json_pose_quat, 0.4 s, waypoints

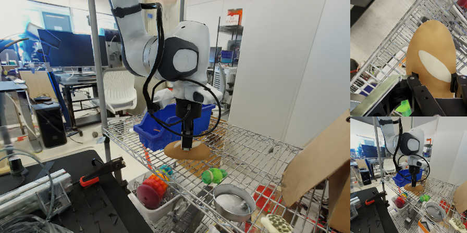R 542 104 71, 1 2 -100, 65 76 2, 41. Camera 226 -239 352, 58 74 -35, 80 -60 4
{"arm": {"position": [0.542, 0.104, 0.071], "rotation": [0.004, 0.344, 0.939, 0.011], "gripper": 0.041}}

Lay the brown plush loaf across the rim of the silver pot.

{"arm": {"position": [0.527, 0.099, 0.092], "rotation": [-0.002, 0.341, 0.940, -0.001], "gripper": 0.001}}
